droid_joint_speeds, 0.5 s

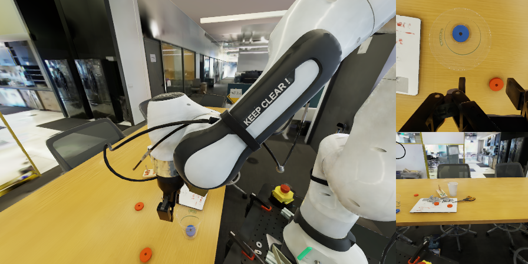R joints 11 -9 29 -147 5 141 4, 349 287 169, 3 2 -100, -53 85 0, 52. Camera 106 448 565, 60 -68 -43, -75 -66 0

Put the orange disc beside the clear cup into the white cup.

[0.08, 0.42, 0.00, 0.30, -0.35, 0.05, 0.14, 0.30]
